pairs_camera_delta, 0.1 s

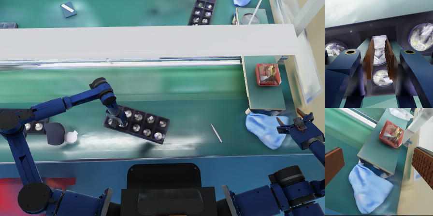R 515 28 1002, -5 -51 86, 88 -43 -20, 75. L -219 85 1299, 0 37 93, -90 -40 16, 12. Camera 1295, 0 -38 -93

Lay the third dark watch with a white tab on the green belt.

R: position x=+0 y=+0 z=+0 rotation rx=+0.1 ry=+0.0 rz=+0.0 | L: position x=+0 y=-5 z=-8 rotation rx=+0.0 ry=-0.3 rz=+0.0 grip=-8
